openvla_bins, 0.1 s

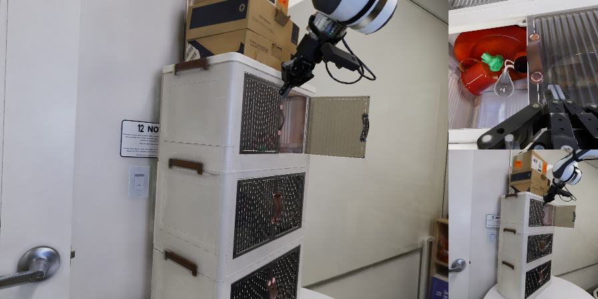R 168 -162 771, -44 73 52, -78 -2 -62, 1. Camera 613, 6 -100 -3

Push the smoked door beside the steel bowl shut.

128 128 128 128 128 128 0
